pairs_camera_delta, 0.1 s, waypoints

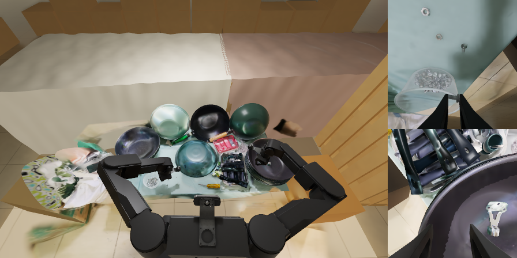R 397 200 1082, -14 60 79, 50 -64 58, 42. L -207 330 1147, -30 71 63, 38 70 -61, 13. Camera 1171, -1 -64 -77

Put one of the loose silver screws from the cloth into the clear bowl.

R: position x=-39 y=+6 z=-14 rotation rx=+0.4 ry=-1.0 rz=-4.4 grip=+1 | L: position x=-15 y=-7 z=-5 rotation rx=+1.9 ry=+4.5 rz=-1.8 grip=-13
